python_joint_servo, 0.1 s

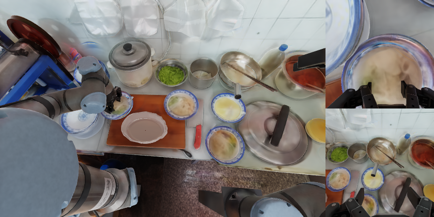R joints -71 -53 -112 -77 82 15, 373 -359 431, 48 1 -88, 3 -100 0, 88. L joints -72 -92 -133 -45 90 -54, 415 299 59, 0 0 -100, 95 -32 0, 55. Camera 73 0 744, 45 7 -89, 8 -100 -4
right.servo_j([-1.241, -0.925, -1.961, -1.345, 1.431, 0.263])
right.gripper.move(0.088)
left.servo_j([-1.262, -1.611, -2.320, -0.783, 1.568, -0.937])
left.gripper.move(0.055)

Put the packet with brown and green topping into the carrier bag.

left.servo_j([-1.262, -1.563, -2.292, -0.856, 1.568, -0.937])
left.gripper.move(0.015)
